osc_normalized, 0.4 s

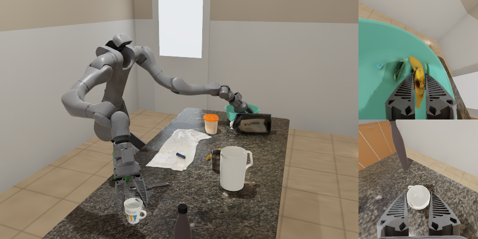R 463 -775 119, 41 -49 -77, -77 -64 0, 79. L 698 628 33, 52 53 -66, 83 -17 53, 36. Camera 970 -1665 829, -32 88 -34, 94 34 0

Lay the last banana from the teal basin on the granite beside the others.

[0.000, 0.000, 0.000, 0.000, 0.000, 0.000, -0.25, 0.006, 0.006, -0.006, -0.001, 0.006, -0.006, 0.52]
